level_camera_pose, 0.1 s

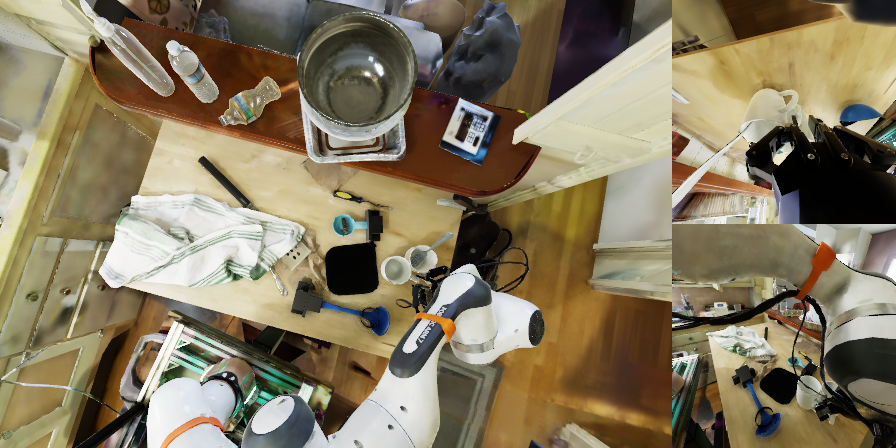R 241 899 -67, -41 89 19, -43 -1 -90, 27. Camera 989, 0 99 12, 100 0 0
R560725233459589519457499410027

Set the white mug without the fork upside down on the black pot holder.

R558728234461590519456500410027
